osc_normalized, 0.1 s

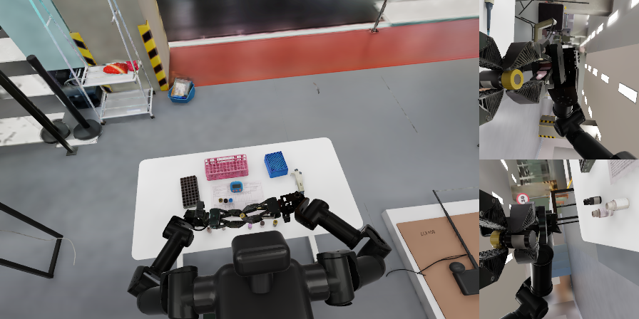R 330 19 225, -11 98 -16, -98 -8 18, 22. L 325 11 198, -13 -99 5, -99 14 10, 22. Camera -100 46 1366, 54 -3 -84, -10 -99 -3

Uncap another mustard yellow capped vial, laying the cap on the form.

[-0.002, -0.001, 0.002, 0.018, 0.039, 0.106, 0.84, -0.003, 0.001, 0.002, -0.016, -0.036, -0.108, 0.85]
